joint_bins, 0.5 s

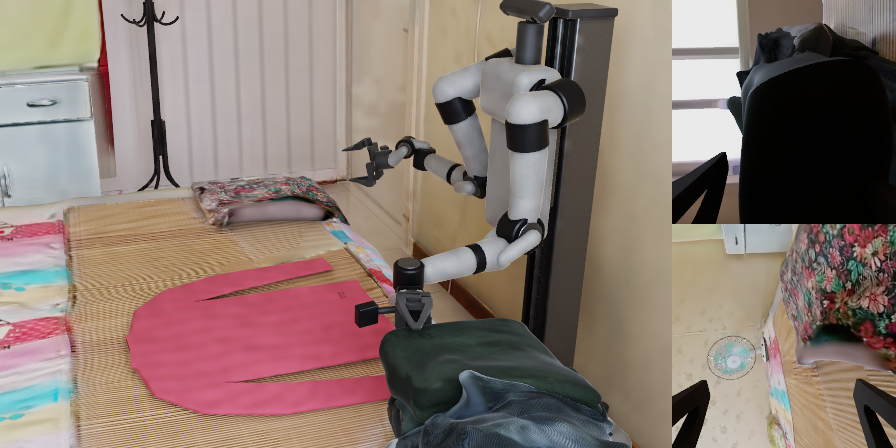R joints 27 1 79 -105 116 42 17, 190 -613 157, 77 -60 -23, -18 14 -97, 90. L joints 10 3 7 -97 -85 62 0, 449 451 166, 35 93 -9, -4 -8 -100, 68. Camera 1014 1651 910, -30 -88 -36, -95 33 0

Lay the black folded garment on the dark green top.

128 128 128 128 128 128 128 254 127 125 130 132 129 127 131 206
